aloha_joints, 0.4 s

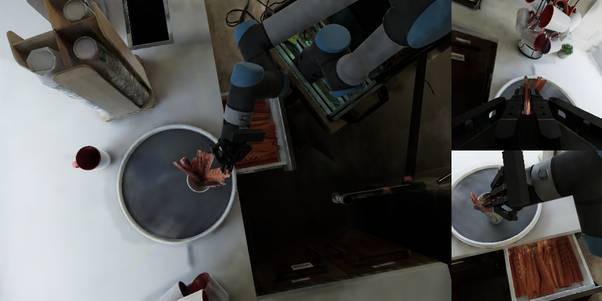R joints -195 -91 116 -154 -47 -70, 595 157 272, 62 54 -57, 79 -46 41, 7. Camera 620 182 1095, -6 -8 -99, -81 59 0
[-3.395, -1.594, 2.027, -2.683, -0.821, -1.223, 0.09]

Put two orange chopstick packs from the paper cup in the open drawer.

[-3.371, -1.746, 1.934, -2.459, -0.837, -1.198, 0.00]
